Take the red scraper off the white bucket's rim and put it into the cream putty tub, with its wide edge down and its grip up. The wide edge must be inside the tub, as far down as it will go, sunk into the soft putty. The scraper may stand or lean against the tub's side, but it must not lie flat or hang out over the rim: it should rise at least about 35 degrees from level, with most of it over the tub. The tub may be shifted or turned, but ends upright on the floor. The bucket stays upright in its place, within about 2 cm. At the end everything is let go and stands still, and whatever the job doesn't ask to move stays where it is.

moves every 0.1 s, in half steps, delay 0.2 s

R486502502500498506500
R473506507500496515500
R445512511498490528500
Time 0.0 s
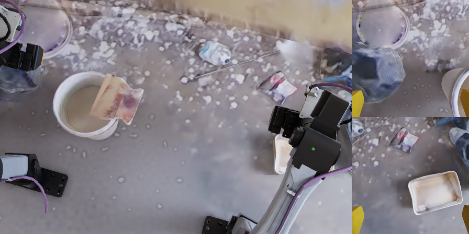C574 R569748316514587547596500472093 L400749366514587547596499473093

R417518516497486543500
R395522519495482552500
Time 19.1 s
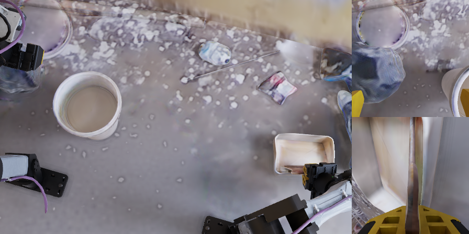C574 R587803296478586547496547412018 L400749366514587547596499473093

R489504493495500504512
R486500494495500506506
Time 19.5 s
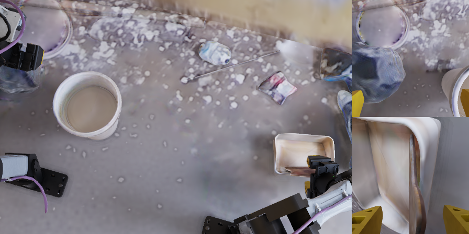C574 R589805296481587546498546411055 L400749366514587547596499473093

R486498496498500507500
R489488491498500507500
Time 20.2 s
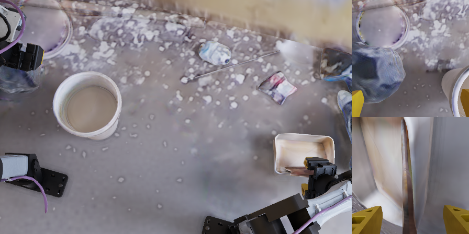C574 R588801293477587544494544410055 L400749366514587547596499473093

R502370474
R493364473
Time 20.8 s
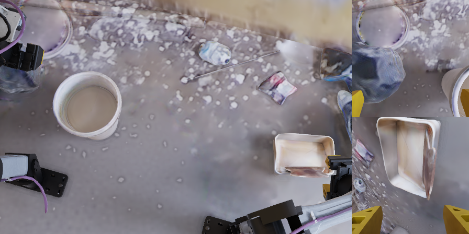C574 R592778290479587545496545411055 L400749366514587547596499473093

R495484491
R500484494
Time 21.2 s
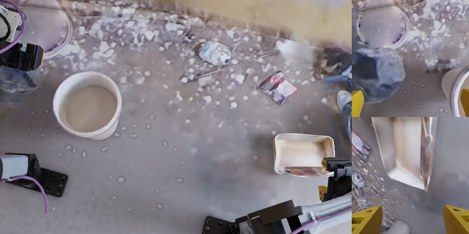C574 R591778289476586544495544411055 L400749366514587547596499473093

R500490500
R500494500
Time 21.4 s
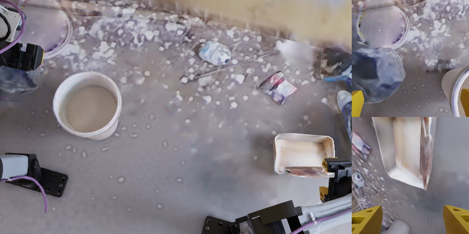C574 R591777289477586544496545411055 L400749366514587547596499473093

R501496502
hold
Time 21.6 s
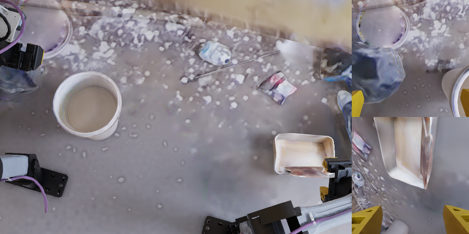C574 R591777288477587545497545411055 L400749366514587547596499473093

hold
hold
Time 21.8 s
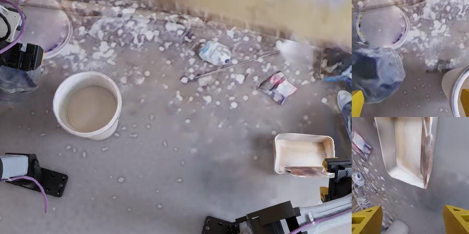C574 R591776288477587545497545411055 L400749366514587547596499473093

hold
hold
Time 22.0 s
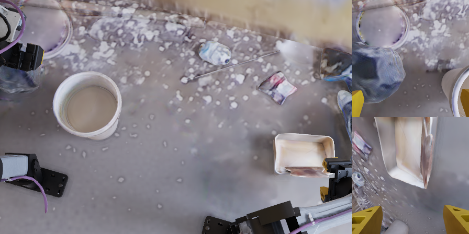C574 R591776288477587545497545411055 L400749366514587547596499473093

hold
hold
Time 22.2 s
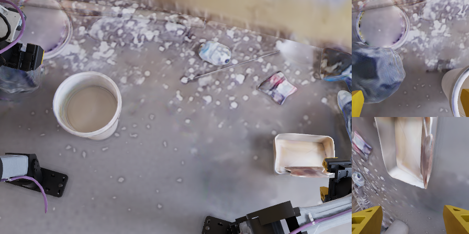C574 R591776288477587545497545411055 L400749366514587547596499473093

hold
hold
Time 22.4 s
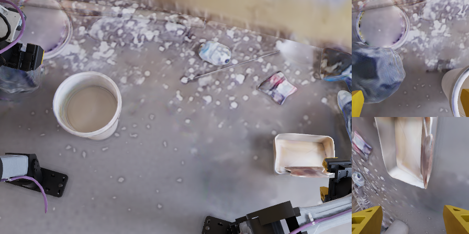C574 R591776288477587545497545411055 L400749366514587547596499473093

hold
hold
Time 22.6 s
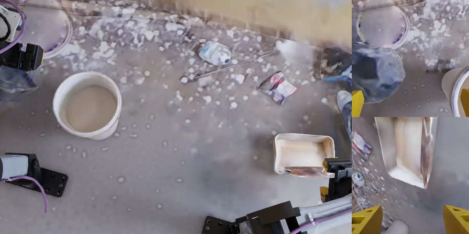C574 R591776288477587545497545411055 L400749366514587547596499473093

hold
hold
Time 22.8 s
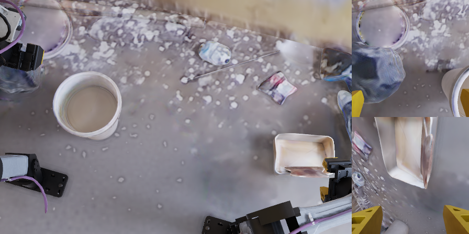C574 R591776288477587545497545411055 L400749366514587547596499473093

done
